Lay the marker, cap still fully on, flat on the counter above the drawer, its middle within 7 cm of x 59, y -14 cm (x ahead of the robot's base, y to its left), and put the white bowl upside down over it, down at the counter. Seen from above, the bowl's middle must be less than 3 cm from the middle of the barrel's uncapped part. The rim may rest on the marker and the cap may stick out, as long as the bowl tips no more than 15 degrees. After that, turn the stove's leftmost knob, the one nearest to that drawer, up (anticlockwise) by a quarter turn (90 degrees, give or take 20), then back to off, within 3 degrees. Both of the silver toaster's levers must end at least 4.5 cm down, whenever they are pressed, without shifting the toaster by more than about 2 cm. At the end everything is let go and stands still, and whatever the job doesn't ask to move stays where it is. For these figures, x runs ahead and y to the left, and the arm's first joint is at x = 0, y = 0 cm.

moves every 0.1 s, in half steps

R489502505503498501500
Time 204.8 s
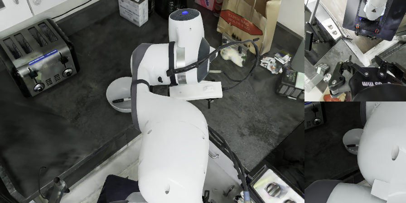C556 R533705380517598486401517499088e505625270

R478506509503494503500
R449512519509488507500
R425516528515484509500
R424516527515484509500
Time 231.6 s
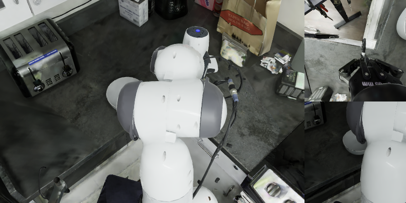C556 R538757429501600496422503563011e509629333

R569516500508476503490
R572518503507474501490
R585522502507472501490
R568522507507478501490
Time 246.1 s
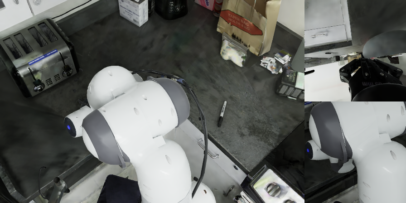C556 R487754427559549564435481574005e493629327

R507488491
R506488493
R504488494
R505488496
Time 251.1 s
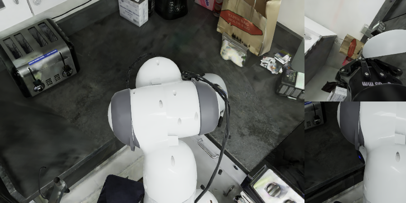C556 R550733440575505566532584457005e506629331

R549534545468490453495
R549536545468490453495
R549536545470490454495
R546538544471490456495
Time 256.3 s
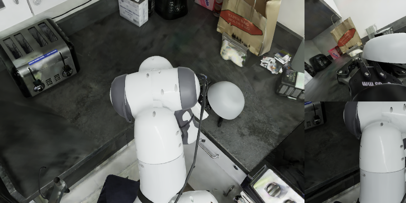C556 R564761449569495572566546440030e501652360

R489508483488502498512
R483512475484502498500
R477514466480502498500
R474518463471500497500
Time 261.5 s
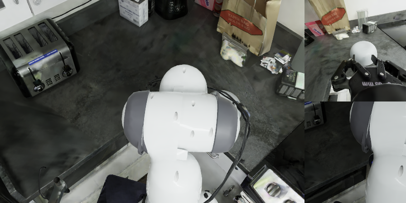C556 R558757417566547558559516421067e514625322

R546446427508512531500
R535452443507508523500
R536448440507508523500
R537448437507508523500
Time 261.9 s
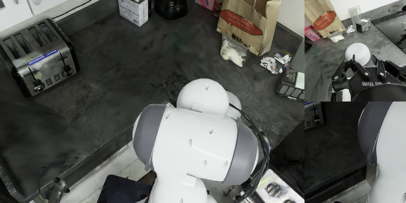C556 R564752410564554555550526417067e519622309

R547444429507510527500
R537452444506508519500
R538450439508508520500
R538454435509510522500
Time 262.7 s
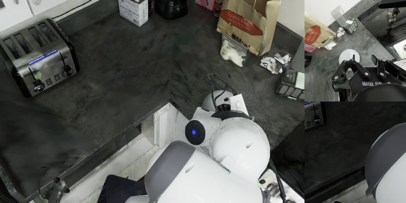C556 R579743391556566549528541413067e522622285

R532500424512524523500
R529514423512526523500
R522518433511524521500
R525524429512526523500e495504476
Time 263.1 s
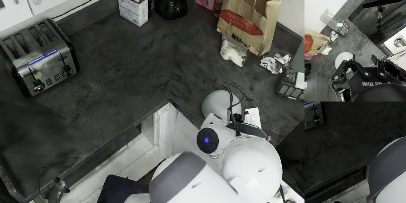C556 R584746381555571545512547412067e522623279

R528526426514528524500e496504480
R527522433513526521500
R531528429511528521500
R532532424512530523500
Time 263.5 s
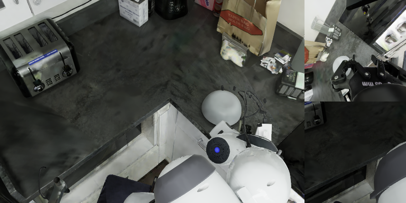C556 R588750372553574542494552415067e523624277

R527530435511526521500
R530532431511526521500
R534532430512528523500
R530528442511524521500
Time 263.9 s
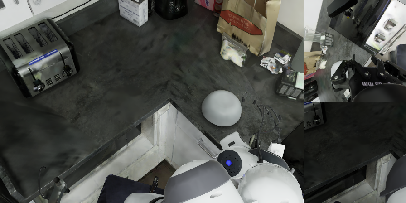C556 R593755360550578538476555420067e525625274

R535528443509526522500
R538530439510528524500
R535528449508524520500
R537530444508524520500
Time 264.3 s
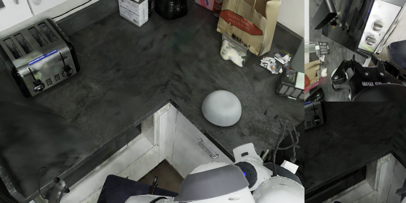C556 R597760351546582535459554427067e529626273

R536528446510524520500
R534524447509522518500
R526514463507516512500
R523510471506512510500
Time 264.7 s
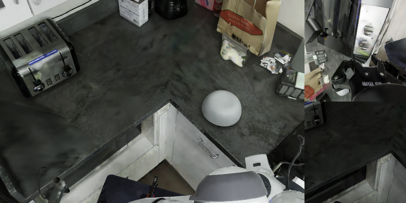C556 R601764343542584533446553434067e534628272

R519510477506510510500
R520508479506510508500
R518506482506510508500
R515504485505508507500
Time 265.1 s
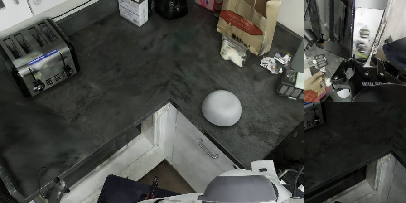C556 R603766339540586533441551438067e536629271

R514502488504508505500
R513502488504506505500
R513502490505506507500
R513502490505508507500
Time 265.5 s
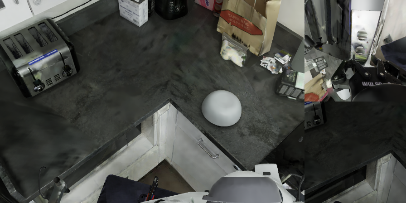C556 R604768336539586532437550441067e538630271

R513498495504506505500
R511494500
R508494503
R506494504
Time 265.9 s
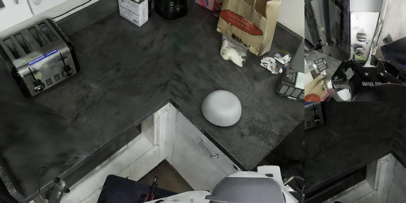C556 R605768335538587532436550442067e539630271

R506494504
R506494504
R506494504
R503496503
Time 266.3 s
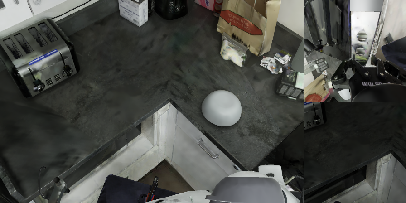C556 R606767336538587533435550443067e539630271

hold
hold
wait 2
R502506499
R503510501
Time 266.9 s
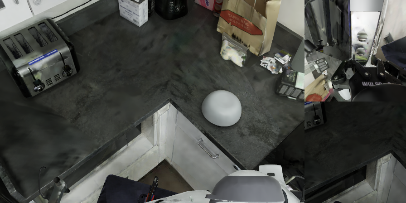C556 R606767336538587533435550443067e539630271

R509520507
R515530511
R515526511
R519528514501500497494
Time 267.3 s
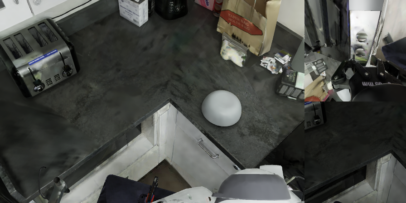C556 R607770336537587532434549442066e542631272

R519530516503500497494
R519532516
R515530515
R513528516
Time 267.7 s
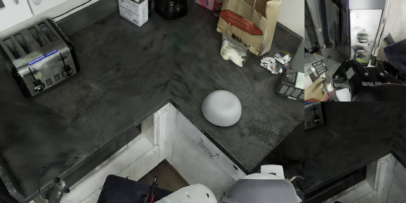C556 R608773337537587531434549443060e545633271

R512528514
R512528514
R512526513
R509524511
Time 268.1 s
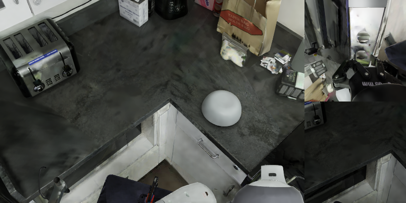C556 R610775338537587532434549443060e548635269

R508520510501498497494
R506518508501498497494
R506516508501498497491
R505514507
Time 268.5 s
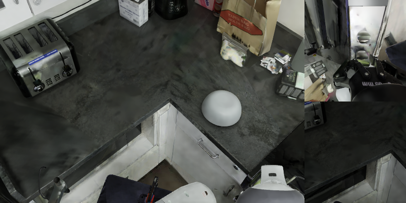C556 R610776339537587532433549444052e549636268

R507514506500498496491
R507514506
R503512507501498497478
R500510504500498500482e509514481
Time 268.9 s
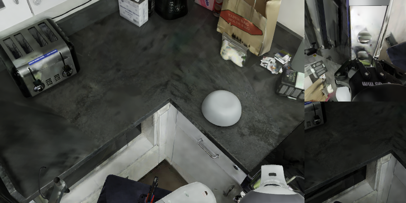C556 R610776339538587532434550444044e550637267

R501510502499498498483
R501510502499498498483
R501510502497492497460
R501510502493484494460
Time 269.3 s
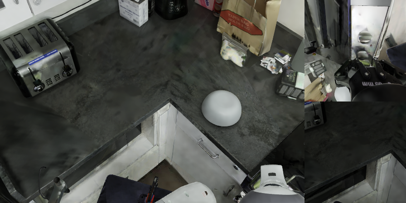C556 R611776339538587532436550441044e550637267

R501510502488470487460
R501510502482458483490
R501510502478448479490
R501510502474440478490
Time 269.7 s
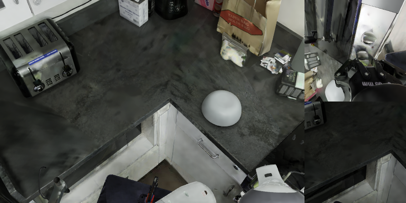C556 R611776339538586533454549426044e550637268

R498510501470434475490
R498510501468432474490
R498510501467430472490
R497512499466428471490e504496520
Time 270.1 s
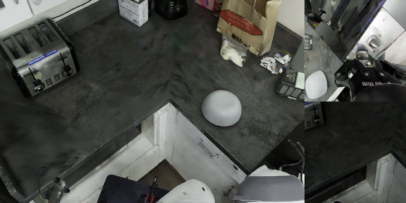C556 R611776340537586534483542411044e551635273

R497512499466428471490e503498514
R497512497467428472490
R498512494467430472490
R498512494467430472490
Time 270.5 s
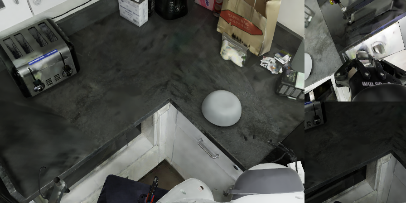C556 R611776340537586534527525407044e551634276

R497514493467432472490e503498512
R497514493467432472490e502500506
R499514492470438474490
R498514490473444476490
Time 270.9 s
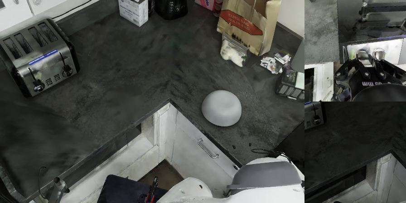C556 R611776341536587534559507420044e551633278

R500514489480462482490
R500514489487478488490
R499514487493490492490
R499514487494496496490
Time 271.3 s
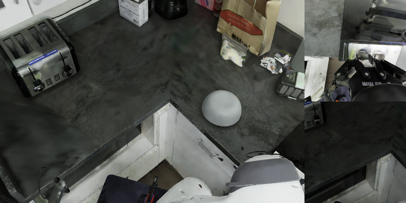C556 R611776341536587534569500427044e551633279

R499514487496498495490
R499514487e503504492
R499514487
R499514487
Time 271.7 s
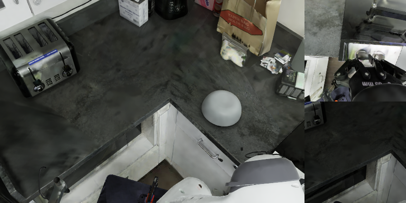C556 R611776341536587534569499428044e551633279

R499514487
R499514487
R499514487
R501514487
R501514487
R501514487503512501490
R501514487507522506490
R499514487514540514490
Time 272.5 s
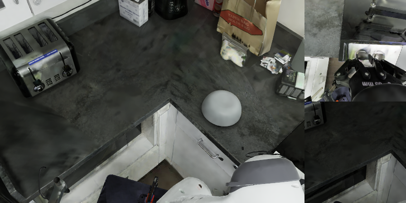C556 R611776341536587534566501425044e551633279

R499514487520556518490
R499514487527568524490e502522432
R500514489530576525490e500528422
R498514490532578526490
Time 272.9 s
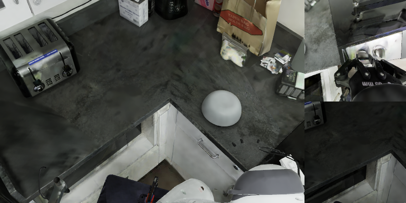C556 R611776340537587533539518409044e550634274

R498514490532578526490
R497514493535580527490
R497512493536580529490
R498512494536582529490
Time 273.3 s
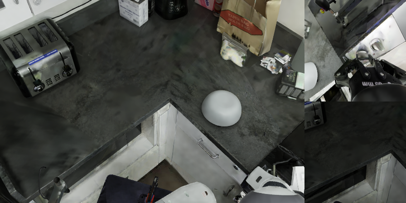C556 R611776340537587533504534406044e550637267

R498512494536582529490
R497512497536582529490
R497510497536582529490
R497510499533576528490
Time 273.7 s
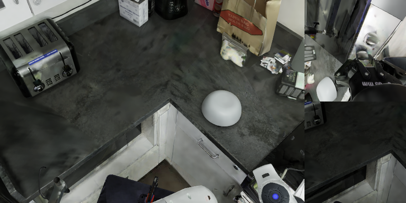C556 R611776340537587533459547422044e548642257

R497510499530570526490
R498510501526560522490
R498508501520552518490e489558425
R499508503514538514490
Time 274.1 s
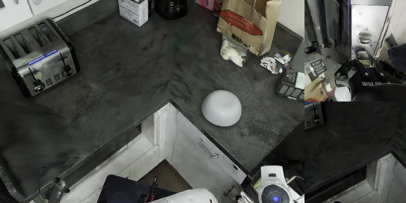C556 R611776339537587533435550443044e547647248

R501508502510530509490
R501508502507520506490
R501506502504516505490
R501506502503514503527
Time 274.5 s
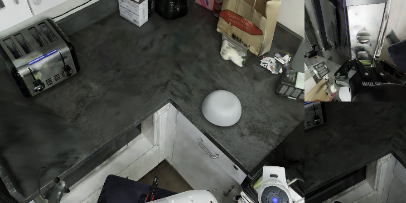C556 R611777339537586534431550448044e546650244

R501506502502512504527
R501506502502512504527
R498504505501508502519
R496500506503504501509
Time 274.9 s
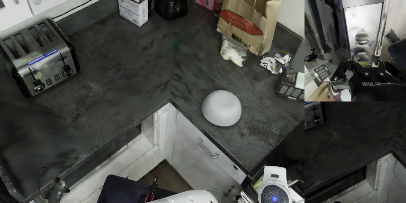C556 R611778339538587533427549452071e546652243

R496498506
R494490500
R493486494
R488468486497496497500
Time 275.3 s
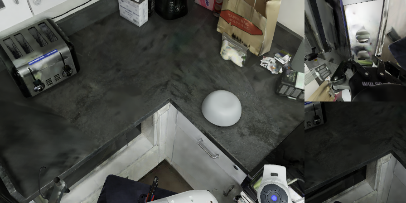C556 R611777341538586534427550454071e545652242

R479452476495494498500
R470438465491488495500
R465432456487482495500
R464446454484480493500
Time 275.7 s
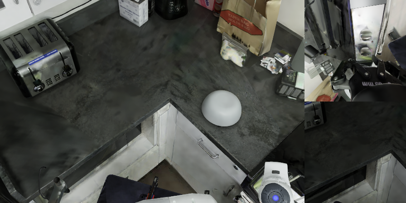C556 R610767340539585536430553452071e538645246

R465464456482482494500
R471488466484486498500e465412620
R477500475487490501500e482438594
R482506482490492502500
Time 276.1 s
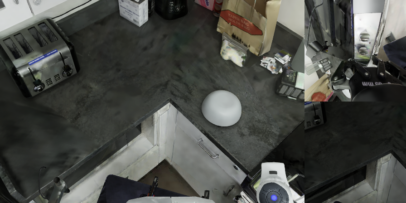C556 R607763337540586533434552445071e532634257

R486504486494496502500
R489502489
R489500489
R490500491
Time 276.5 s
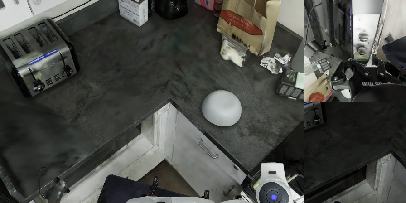C556 R606763336539586533434551444071e531632260

R493502494
R497502497
hold
hold
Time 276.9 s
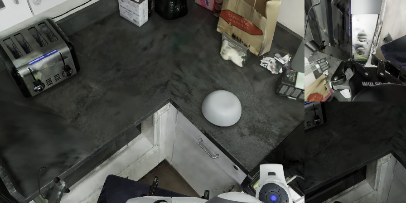C556 R605764335538587532434550443071e531631262

hold
R502498504
R502498504
R502498504
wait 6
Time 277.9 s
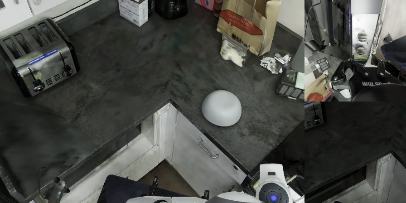C556 R605764335538587532435550443071e531631262

hold
hold
hold
hold
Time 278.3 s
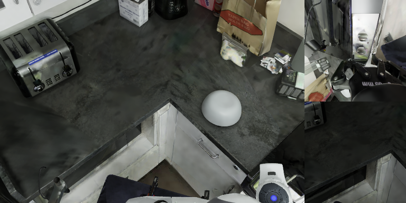C556 R605763335538586533435550443071e531631262

hold
hold
hold
hold
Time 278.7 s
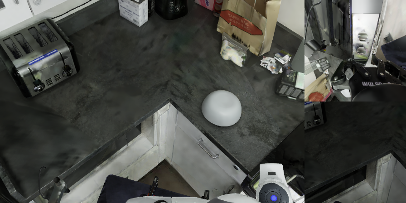C556 R605763336538586533435550443071e531631262

done
